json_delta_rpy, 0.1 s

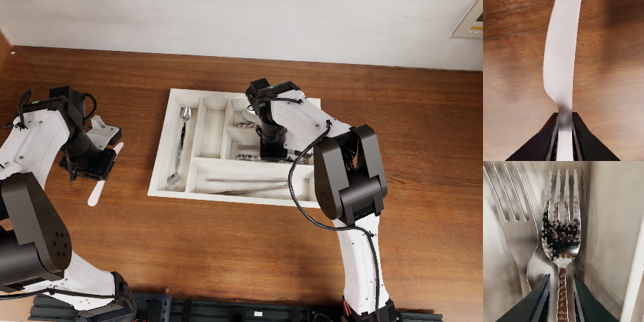R 397 -71 22, -2 -11 -99, -100 2 2, 21. L 283 341 94, 0 0 -100, -18 -98 0, 13. Camera -6 7 794, 45 1 -90, 6 -100 2

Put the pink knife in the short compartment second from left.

{"right": {"position": {"x": 1.9, "y": 1.0, "z": 2.1}, "grip": 0.24}, "left": {"position": {"x": 9.1, "y": -11.3, "z": 4.9}, "rotation": {"roll": 0.0, "pitch": -0.1, "yaw": 0.6}, "grip": 0.00}}
